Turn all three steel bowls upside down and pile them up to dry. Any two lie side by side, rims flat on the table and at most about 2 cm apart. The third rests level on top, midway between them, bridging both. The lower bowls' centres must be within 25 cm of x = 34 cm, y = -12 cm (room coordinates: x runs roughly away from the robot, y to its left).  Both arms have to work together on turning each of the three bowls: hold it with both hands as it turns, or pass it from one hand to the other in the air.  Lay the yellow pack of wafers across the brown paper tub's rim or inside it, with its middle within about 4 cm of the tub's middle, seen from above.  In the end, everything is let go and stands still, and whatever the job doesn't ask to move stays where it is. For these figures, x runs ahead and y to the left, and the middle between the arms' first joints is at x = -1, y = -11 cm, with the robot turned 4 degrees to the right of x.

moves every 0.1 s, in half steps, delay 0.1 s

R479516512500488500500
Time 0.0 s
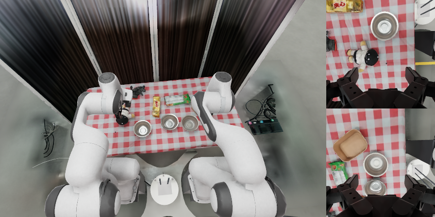C562 R564740372498600502499502400085e565657253 L439739371498600504499504400085e440658250

R458532525500474500500
R426554542500460500500
R415564551500450500500
R411564555500448500493
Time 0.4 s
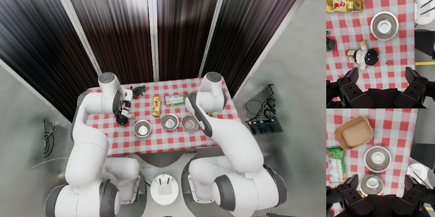C562 R548751380498600502532502405084e566653266 L439739371498600504499504400085e440658250

R415562553500448500493
R417560551500448500493
R415560551500448500500
R415562551498448498500
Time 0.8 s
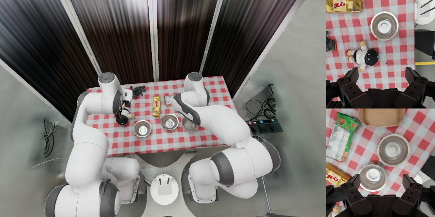C562 R531764390499600501567501425076e563650287 L439739371498600504499504400085e440658250

R415560553498448498500
R417560553500448500500
R417560553500448500500
R413566553500448500500
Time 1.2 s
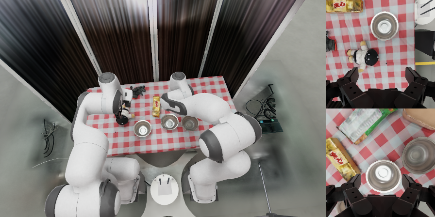C562 R513777400499600500590501457076e555653308 L439739371498600504499504400085e440658250

R407568556500448498500
R405570560500450498500
R409570561500454498500
R428556548500468500500
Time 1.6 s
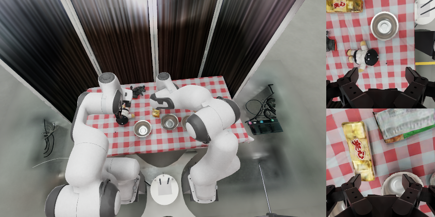C562 R493791411500600500600500491076e546661325 L439739371498600504499504400085e440658250

R447542536500478500500
R479516516500490498500
R493502507
R504498498
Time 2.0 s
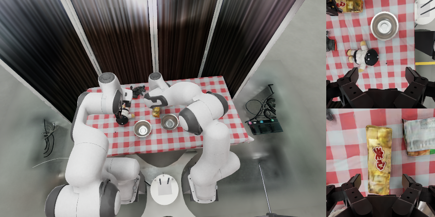C562 R489795415500600500600500498076e542667332 L439739371498600504499504400085e440658250

hold
hold
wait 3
R493528511500502500509
R486556521500504500509
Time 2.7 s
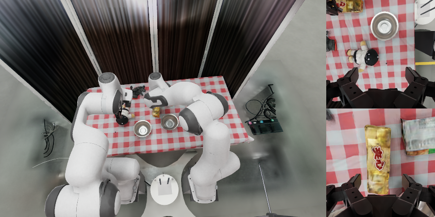C562 R488798415501600499600499496082e541669335 L439739371498600504499504400085e440658250

R486580521500504502507
R495578512
R500552504
R498536504
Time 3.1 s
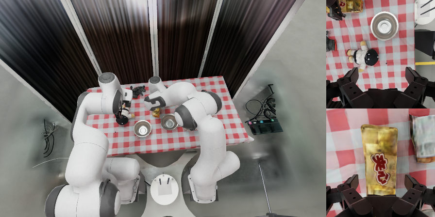C562 R488811417500600499600500495085e538675340 L439739371498600504499504400085e440658250

R496518504502500500460
R498508504502500500460
R500500502500500500460
R500500502500500500460
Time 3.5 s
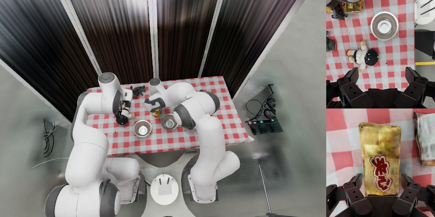C562 R487813417500600500600500495058e537676342 L439739371498600504499504400085e440658250

R500500500500500500460
R500500500500500500460
R510484499500502500460
R522466498500504500460
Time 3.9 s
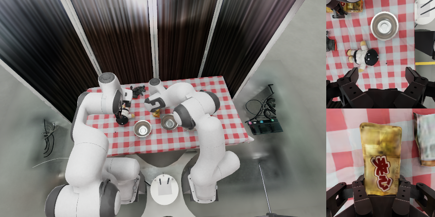C562 R488812418500600500600500494049e540673339 L439739371498600504499504400085e440657251

R550430496500508500460 L521514510496502500491
R571408494498512500490 L544528520492504501491
R593416490498516502490 L577550539486504501483
R599434488500520502490 L592558548482506500490
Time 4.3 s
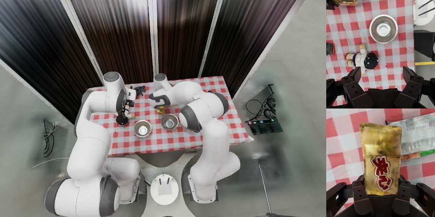C562 R501796417501600499599499486049e545666333 L447744375497600499496499400073e440654260

R607460487500522502490 L598560550480506500483
R609466489500524500490 L596556550482506502491
R613474491500526500490 L594556548484506501483
R617480490500526500490 L594558548482506500491
